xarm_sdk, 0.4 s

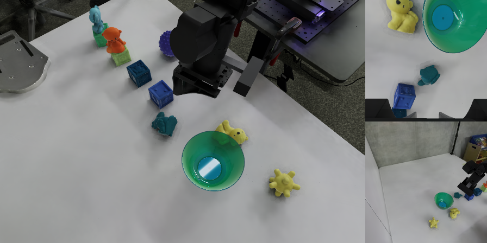R 554 14 178, 26 2 -97, 91 33 25, 35. Camera 756 258 627, -29 -34 -89, -75 66 -1
arm.set_servo_cartesian([553.8, 14.2, 177.8, 165.6, 4.0, 108.7])
arm.set_gripper_position(399)

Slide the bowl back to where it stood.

arm.set_servo_cartesian([541.1, 71.5, 171.1, 166.6, 2.0, 113.6])
arm.set_gripper_position(392)
